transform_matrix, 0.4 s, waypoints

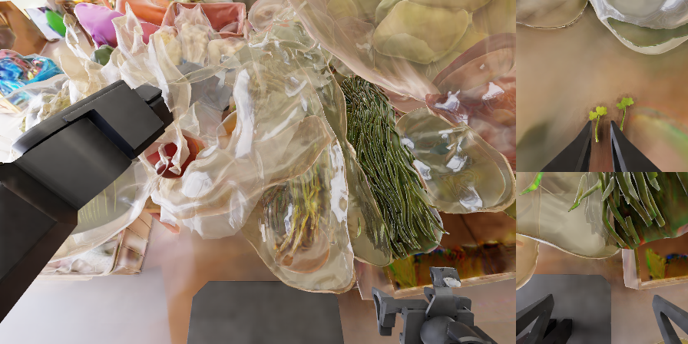R 236 -249 35, 60 0 -80, 0 -100 0, 100. L 748 134 21, 40 -21 -89, -47 -88 0, 18. Base. Camera 219 26 533, 50 0 -87, 0 -100 0
right matrix: 0.798 0.001 0.603 0.236 -0.001 -1.000 0.003 -0.249 0.603 -0.003 -0.798 0.035; gripper: 0.100
left matrix: 0.787 -0.472 0.397 0.748 -0.423 -0.882 -0.210 0.134 0.449 -0.003 -0.893 0.021; gripper: 0.018
base: 0.000 0.000 0.000

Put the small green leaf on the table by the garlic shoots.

right matrix: 0.797 0.001 0.603 0.236 -0.001 -1.000 0.003 -0.249 0.603 -0.003 -0.797 0.034; gripper: 0.099
left matrix: 0.799 -0.461 0.386 0.729 -0.411 -0.888 -0.207 0.147 0.438 0.007 -0.899 0.095; gripper: 0.029
